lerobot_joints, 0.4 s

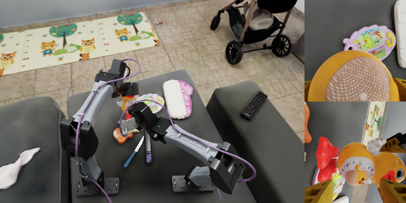R joints 48 78 56 -14 9 -82, 291 57 210, 65 49 -58, 49 33 81, 50. L joints -17 105 99 -59 6 -19, 416 85 208, 38 -23 -89, -4 -97 23, 83. Camera -109 -17 935, 54 -3 -84, -3 -100 1
{"right_j1.pos": 48.2, "right_j2.pos": 78.1, "right_j3.pos": 55.7, "right_j4.pos": -13.6, "right_j5.pos": 9.0, "right_j6.pos": -81.6, "right_grip.pos": 54, "left_j1.pos": -16.9, "left_j2.pos": 104.6, "left_j3.pos": 99.2, "left_j4.pos": -58.6, "left_j5.pos": 6.4, "left_j6.pos": -18.9, "left_grip.pos": 89}

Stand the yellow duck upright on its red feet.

{"right_j1.pos": 51.6, "right_j2.pos": 80.2, "right_j3.pos": 58.1, "right_j4.pos": -24.3, "right_j5.pos": 10.1, "right_j6.pos": -53.9, "right_grip.pos": 50, "left_j1.pos": -6.9, "left_j2.pos": 97.4, "left_j3.pos": 88.3, "left_j4.pos": -48.7, "left_j5.pos": 12.7, "left_j6.pos": -7.3, "left_grip.pos": 45}
